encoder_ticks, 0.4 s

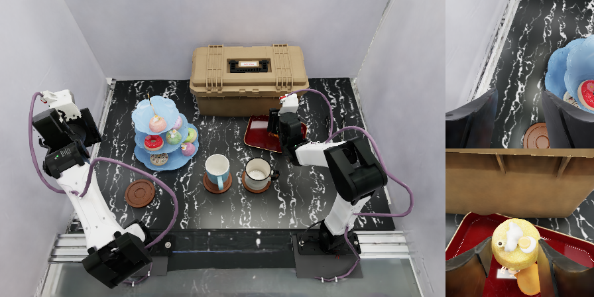R joints 24 101 44 39 20 6, 451 -175 101, 96 4 -28, 4 -100 0, 47. L joints 34 60 67 -38 14 8, 277 443 286, 84 27 -48, 31 -95 1, 49. Camera -184 20 947, 51 2 -86, -1 -100 -3
2318,3200,2547,2495,2274,2119,47,2438,2727,2808,1620,2210,2137,49

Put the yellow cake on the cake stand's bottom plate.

2427,3108,2526,2404,2380,2159,40,2438,2727,2808,1620,2210,2137,50
